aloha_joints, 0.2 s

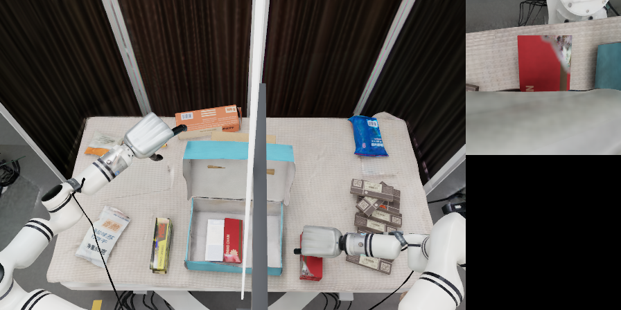R joints 51 -68 -14 -79 -130 58 -3, 290 -192 65, -18 2 -98, 9 100 0, 52, tips -19 86 126, -34 128 144, -31 76 88, -43 78 70, -59 76 60. L joints -24 -69 -60 -81 -26 -32 144, 500 203 310, 27 -41 -87, 58 -65 49, 87, tips 2 72 139, 15 144 149, 19 75 87, 34 77 76, 49 78 63. Camera -33 17 1200, 49 2 -87, 3 -100 -1
[-0.421, -1.204, -1.053, -1.410, -0.459, -0.556, 2.515, 0.83, 0.002, 0.072, 0.139, 0.015, 0.144, 0.149, 0.019, 0.075, 0.087, 0.034, 0.077, 0.076, 0.049, 0.078, 0.063, 0.882, -1.180, -0.248, -1.373, -2.275, 1.017, -0.047, 0.49, -0.019, 0.086, 0.126, -0.034, 0.128, 0.144, -0.031, 0.076, 0.088, -0.043, 0.078, 0.070, -0.059, 0.076, 0.060]

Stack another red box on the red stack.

[-0.421, -1.204, -1.053, -1.410, -0.459, -0.556, 2.515, 0.86, 0.002, 0.073, 0.138, 0.015, 0.144, 0.149, 0.019, 0.075, 0.087, 0.034, 0.077, 0.076, 0.049, 0.078, 0.063, 0.871, -1.206, -0.245, -1.344, -2.274, 1.020, -0.052, 0.31, -0.019, 0.086, 0.126, -0.034, 0.129, 0.144, -0.031, 0.076, 0.088, -0.043, 0.078, 0.070, -0.059, 0.076, 0.060]
